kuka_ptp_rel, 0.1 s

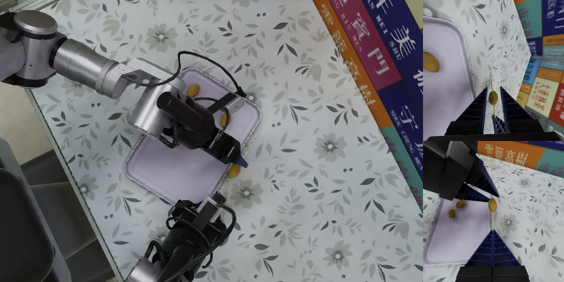R joints 7 -28 18 -133 -21 63 -90, 341 -134 95, 62 36 -69, 49 -87 -1, 2. L joints -39 22 -42 -93 40 52 8, 422 -88 92, 40 -59 -70, 35 -61 71, 31. Camera 352 -67 1307, 3 4 -100, 89 -45 1

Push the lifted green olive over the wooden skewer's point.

R: GRIP(0.0)
L: PTP_REL {A1 0.09, A2 0.13, A3 0.06, A4 -0.71, A5 -0.24, A6 0.48, A7 -0.44}
L: GRIP(31.3)
